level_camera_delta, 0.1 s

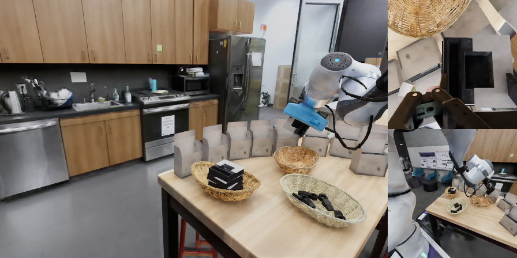R 441 230 844, 17 69 71, -77 -36 53, 72. Camera 423, 0 31 95, 100 -1 0

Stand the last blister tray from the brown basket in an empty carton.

R495485522506478474490
